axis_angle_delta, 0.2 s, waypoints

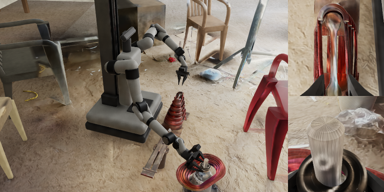R 672 -470 247, 92 -24 -30, -25 -97 0, 63. L 393 153 372, 1 -66 -76, -100 -1 0, 24. Base. Camera 672 -1472 1372, -27 78 -56, 94 33 0

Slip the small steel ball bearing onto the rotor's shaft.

right position: -0.1 0.1 -0.5; rotation: 0.07 1.00 -0.04 0.7; gripper: 2.3
left position: 0.0 0.0 0.0; gripper: 2.4
